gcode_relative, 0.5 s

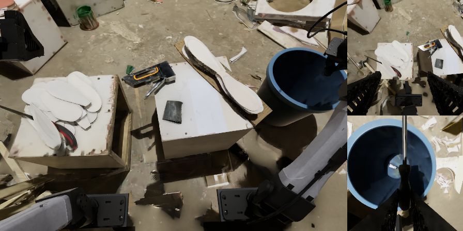R 412 -561 61, 7 -26 -96, -61 -78 17, 24. L 274 274 307, 47 -1 -88, 1 -100 1, 94. Camera 43 7 545, 39 -3 -92, -4 -100 2

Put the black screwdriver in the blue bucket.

T1 G91 G1 X-0.2 Y-9.7 Z-59.0 A-1.1 B5.3 C15.6 S17.2
